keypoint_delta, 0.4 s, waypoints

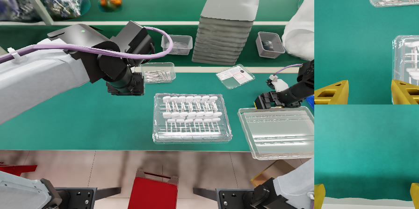R 496 543 299, -4 99 14, 100 3 6, 89. L -90 373 271, 0 91 40, 100 0 0, 42. Camera 560, 0 87 49, 100 0 0

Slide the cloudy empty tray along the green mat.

R499494476501502501511498499 L502502500504500500496500500
